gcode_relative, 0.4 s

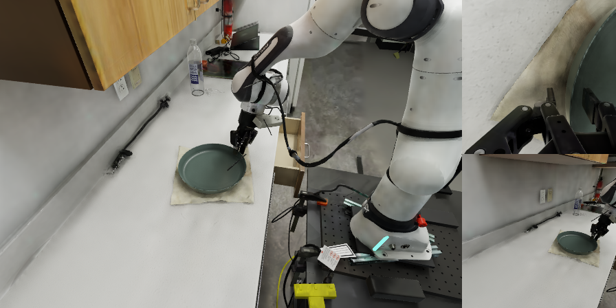R 478 -205 232, 19 32 -93, 52 76 38, 34. Camera 341 520 870, 17 -73 -66, -97 -23 0

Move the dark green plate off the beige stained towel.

G91 G1 X0.4 Y-0.2 Z-0.1 A-0.1 B0.1 C0.0 S32.7
